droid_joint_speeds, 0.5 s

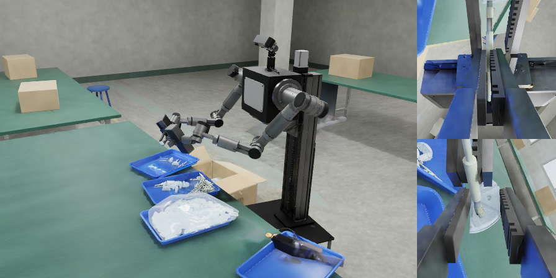R joints 122 -74 -91 -65 89 68 -136, 534 -174 162, 49 85 -19, 54 -12 83, 19. L joints -115 -119 117 -69 -44 52 -63, 503 -172 177, 22 -94 -27, 52 -13 85, 3. Camera 942 1677 864, -32 -88 -34, -94 34 0

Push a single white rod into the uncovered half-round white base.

[0.00, 0.00, 0.00, 0.00, 0.00, 0.00, 0.00, 1.00, -0.01, 0.04, 0.10, 0.00, -0.04, -0.06, -0.07, 1.00]
